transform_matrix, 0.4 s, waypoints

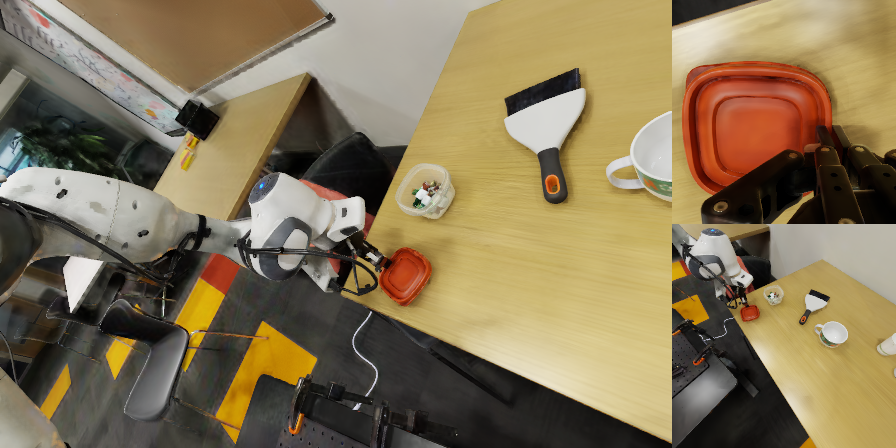R 497 12 29, 1 0 -100, 50 87 0, 6. Camera 239 -514 631, 37 72 -59, 26 -69 -67
matrix: -0.868 0.496 0.010 0.497 0.496 0.868 -0.004 0.012 -0.011 0.001 -1.000 0.029; gripper: 0.006

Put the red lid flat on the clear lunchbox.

matrix: -0.875 0.484 0.000 0.519 0.484 0.875 -0.002 0.010 -0.001 -0.002 -1.000 0.109; gripper: 0.000
